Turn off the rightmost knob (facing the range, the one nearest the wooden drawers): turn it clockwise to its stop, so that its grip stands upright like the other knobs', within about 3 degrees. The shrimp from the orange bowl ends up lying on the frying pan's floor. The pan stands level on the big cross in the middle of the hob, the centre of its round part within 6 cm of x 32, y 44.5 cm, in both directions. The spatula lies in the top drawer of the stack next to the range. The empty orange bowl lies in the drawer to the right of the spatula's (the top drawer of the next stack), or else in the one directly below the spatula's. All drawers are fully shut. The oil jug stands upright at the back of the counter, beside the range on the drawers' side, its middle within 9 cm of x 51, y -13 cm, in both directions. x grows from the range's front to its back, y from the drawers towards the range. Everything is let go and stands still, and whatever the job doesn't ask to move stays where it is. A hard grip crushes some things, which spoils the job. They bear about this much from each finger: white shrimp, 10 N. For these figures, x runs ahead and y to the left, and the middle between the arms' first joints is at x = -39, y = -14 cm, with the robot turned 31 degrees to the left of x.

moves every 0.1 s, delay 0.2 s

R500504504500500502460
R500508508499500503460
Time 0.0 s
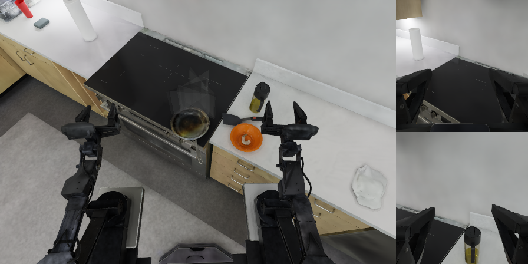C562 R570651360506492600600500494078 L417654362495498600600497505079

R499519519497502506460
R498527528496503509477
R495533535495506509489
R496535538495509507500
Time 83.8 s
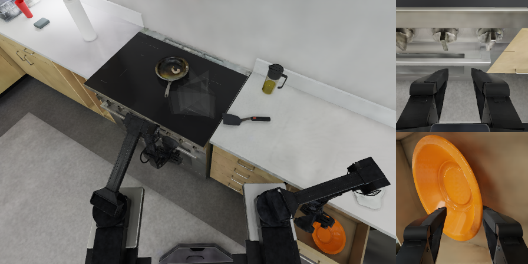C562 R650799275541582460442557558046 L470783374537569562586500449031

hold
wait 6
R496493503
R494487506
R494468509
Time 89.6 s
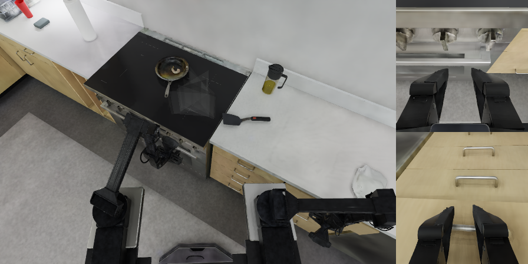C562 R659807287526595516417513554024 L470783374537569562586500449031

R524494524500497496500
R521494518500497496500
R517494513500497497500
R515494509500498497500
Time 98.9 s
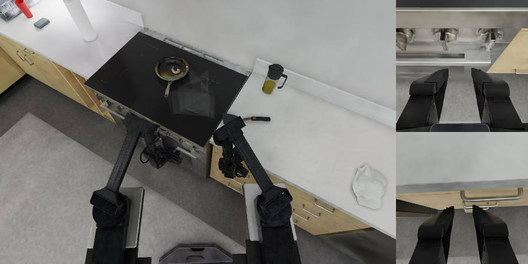C562 R554794359533578553584501446024 L470783374537569562586500449031

R508515514
R506509509
R504504505
R502501503
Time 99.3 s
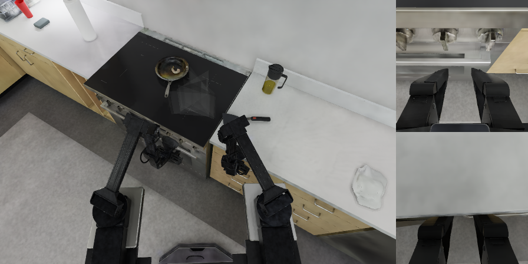C562 R557799363533578553584501447024 L470783374537569562586500449031

R502500502
R502499503
R501500503
R501500502
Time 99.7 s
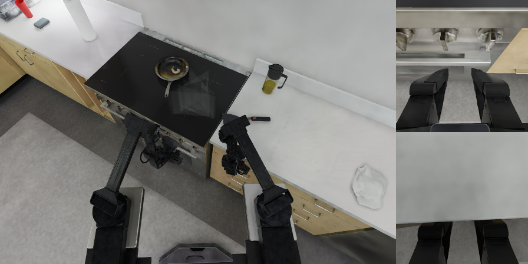C562 R557799363533578553585501447024 L470783374537569562586500449031

hold
hold
hold
R499499502500500500476
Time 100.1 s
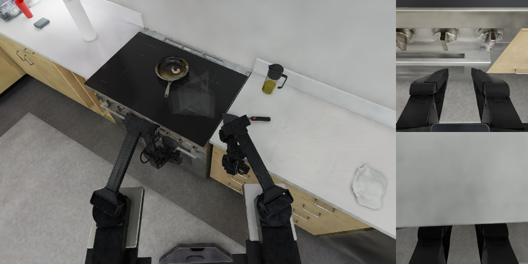C562 R557799363533578553585501447024 L470783374537569562586500449031

R500500500500500500476
R500500501500500501488
R500499500500501501492
R501500500500501500493
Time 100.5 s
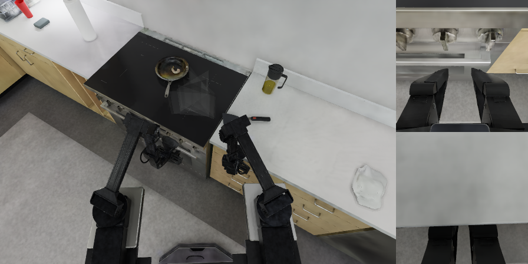C562 R557800363533578553585500448009 L470783374537569562586500449031

R500499500500501500492
R497500494498501499492
R493500488497501499492
R485500473493501496492
R477499460490500494492
R470500450488500494492
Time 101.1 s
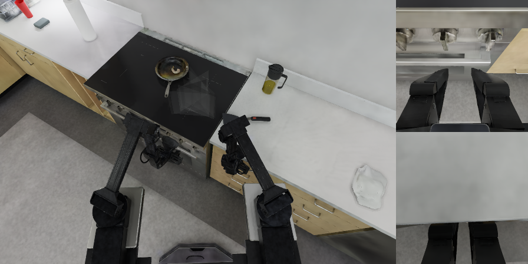C562 R556800362535578551584497446009 L470783374537569562586500449031

R468500446489499495493
R468500445490499496493
R468500446492499497493
R468500446492499497493
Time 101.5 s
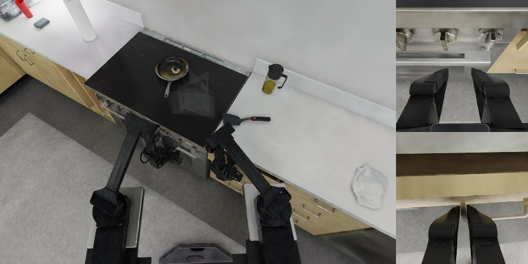C562 R547800346541581541583485446008 L470783374537569562586500449031

R469500446492499497493
R469501447493500497493
R470500448493501498493
R471500449494501498493
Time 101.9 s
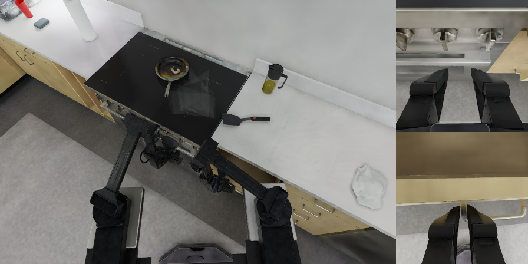C562 R537800329545583534582477448008 L470783374537569562586500449031

R471500449494501498493
R476500460495501499493
R483500468497501500493
R491500482
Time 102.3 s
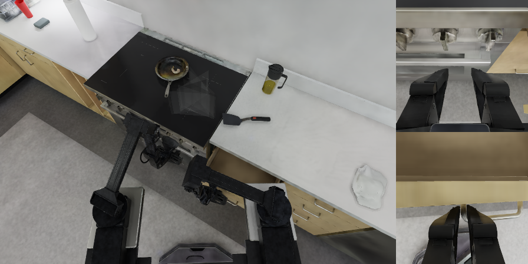C562 R527800313548583528581470450008 L470783374537569562586500449031

R496500491
R498500495
R498500496
R499500496500501500523
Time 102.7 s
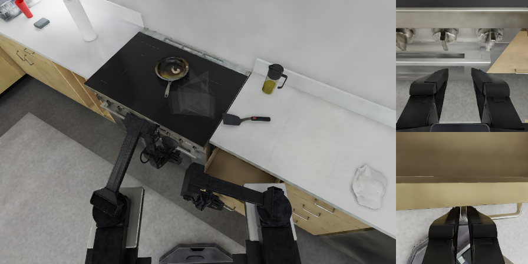C562 R525800310548584527581470450008 L470783374537569562586500449031

R499500496500501500523
R499500497499500500517
hold
hold
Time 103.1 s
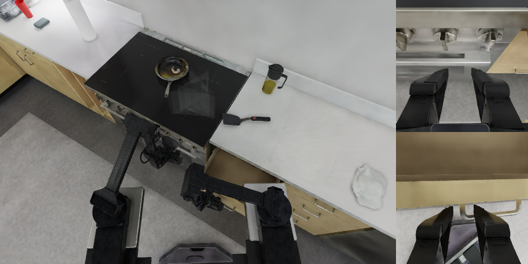C562 R525800308548584526580470449029 L470783374537569562586500449031

hold
hold
hold
hold
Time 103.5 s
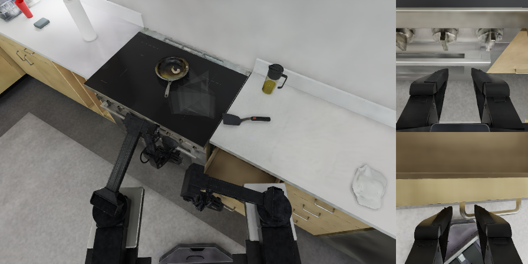C562 R525800308548584525581469449029 L470783374537569562586500449031

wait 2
R499492499
R498485497
R496468494
R498454491
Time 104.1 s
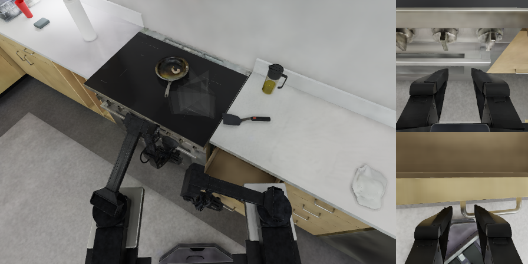C562 R524798308547584525581470449029 L470783374537569562586500449031

R501444495
R504441500
R509454509498494501518
R512468516495488504518
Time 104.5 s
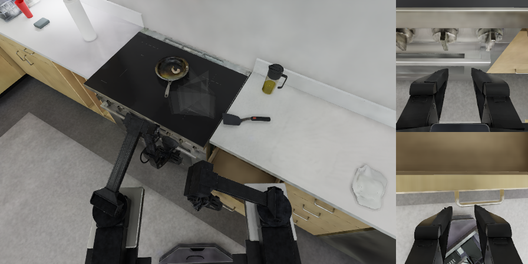C562 R522781307547585526581470450029 L470782374537569562586500449031

R518480529491487508510
R520485538488487511500
R523489541488490513500
R522490540489493514500
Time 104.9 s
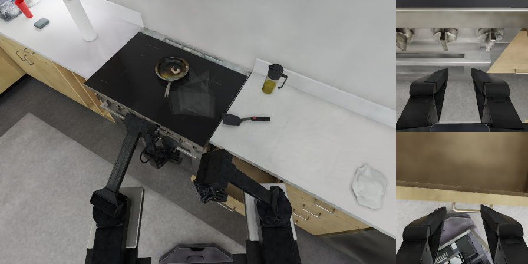C562 R526771316535590525590475465046 L470782374537569562586500449031

R520491537491493515500
R518491536492493515500
R519491536494491516500
R518490537496491516500
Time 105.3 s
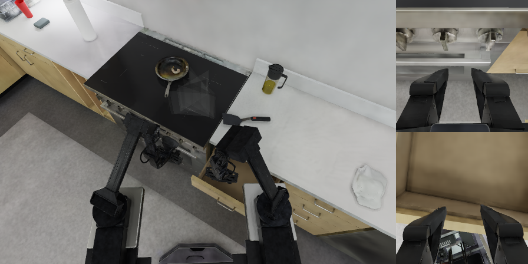C562 R532768331516597517596488475046 L470782374537569562586500449031

R520489540497487516500
R521489543499483516500
R521487552502476515500
R522485557504470513500
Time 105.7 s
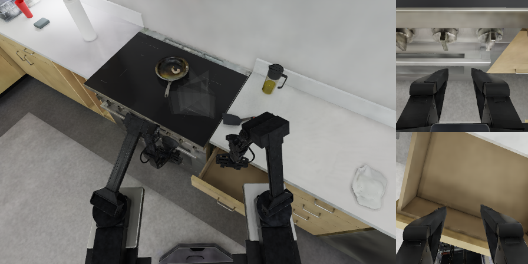C562 R540764345495599515599506490046 L470782374537569562586500449031

R521485555504465508500
R521486551504462503500
R519489545504462499500
R520491542503462496500
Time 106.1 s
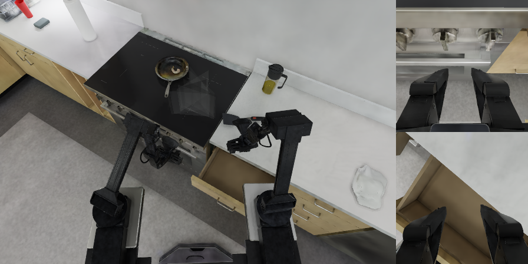C562 R547758365478597515594517529046 L470782374537569562586500449031

R519493539502463493500
R519493538501464490500
R519494537500465487500
R519494537500466486500
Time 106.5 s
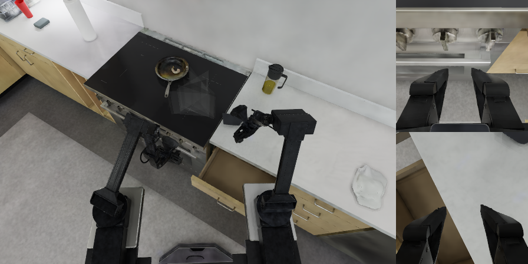C562 R553755378481598509573508568046 L470782374537569562586500449031

R518494536499466484500
R516494535498466482500
R515495534497468480500
R516497532496469479500
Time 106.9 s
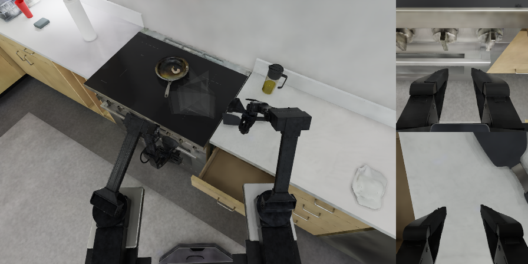C562 R561752390497600503540498591046 L470782374537569562586500449031

R519499534496473480500
R523500537496477481500
R529504541497487488500
R535508543499495494500
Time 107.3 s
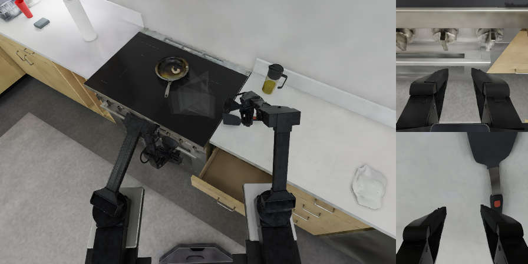C562 R567752401520598501507497600046 L470782374537569562586500449031

R531509532
R528507522
R515503512
R505500507
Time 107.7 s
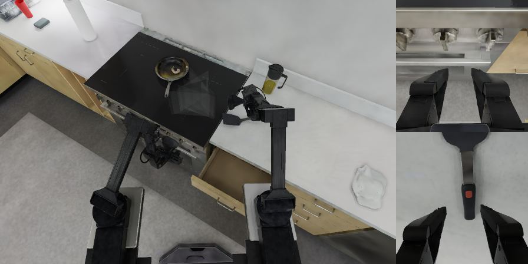C562 R577755412525597501502498600046 L470782374537569562586500449031

R502498505
R502498503
R502498503
R501498503
